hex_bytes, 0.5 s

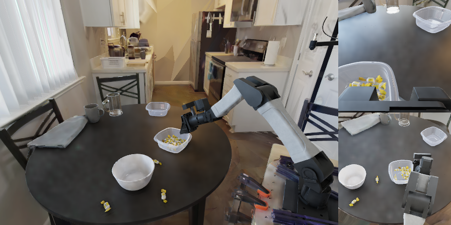R 74 515 884, -70 51 50, 62 8 78, 16. Camera 560, 0 41 91, 100 0 0

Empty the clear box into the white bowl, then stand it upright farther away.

A3461261180774D64ED6F
